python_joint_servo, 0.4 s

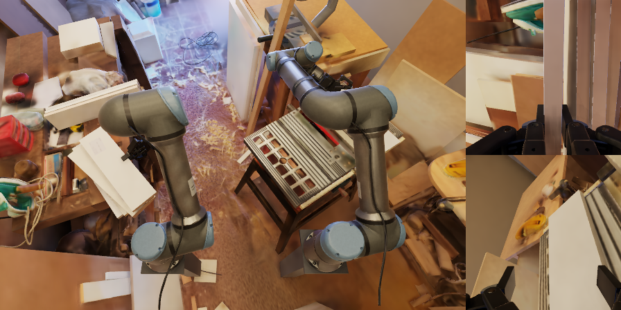R joints -77 -142 -56 -138 48 -143, 622 -485 141, -52 -80 -31, -35 53 -77, 80. L joints -76 -131 -100 -130 151 -91, 361 499 90, -68 73 0, 0 0 -100, 17. Camera -151 26 1063, 48 1 -88, 0 -100 -1
right.servo_j([-1.350, -2.470, -0.980, -2.410, 0.842, -2.494])
right.gripper.move(0.080)
left.servo_j([-1.318, -2.287, -1.740, -2.263, 2.640, -1.586])
left.gripper.move(0.017)

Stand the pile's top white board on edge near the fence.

right.servo_j([-1.443, -2.266, -1.050, -2.210, 1.006, -2.789])
right.gripper.move(0.086)
left.servo_j([-1.452, -2.113, -1.736, -2.217, 2.511, -1.407])
left.gripper.move(0.000)
